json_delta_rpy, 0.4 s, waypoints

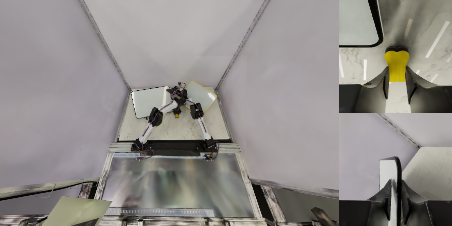R 592 60 159, 48 83 27, 59 -9 -80, 15. L 353 -34 27, 23 8 -97, 27 -96 -2, 27. Camera -165 16 949, 50 2 -86, 1 -100 -2

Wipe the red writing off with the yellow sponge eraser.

{"right": {"grip": 0.10}, "left": {"position": {"x": -1.0, "y": 1.1, "z": 4.1}, "rotation": {"roll": 0.2, "pitch": 0.1, "yaw": -0.1}, "grip": 0.00}}
